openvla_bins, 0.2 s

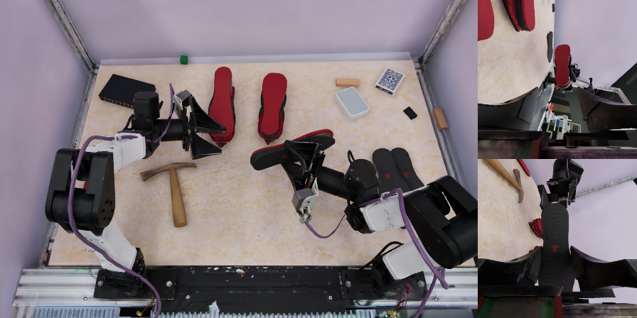R 119 -9 902, -92 -32 20, 8 -69 -72, 64. L -53 -51 924, 97 -6 25, 17 -55 -82, 87. Camera 956, -3 -49 -87

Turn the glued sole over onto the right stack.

114 126 124 156 122 97 88 139 136 122 130 137 125 255
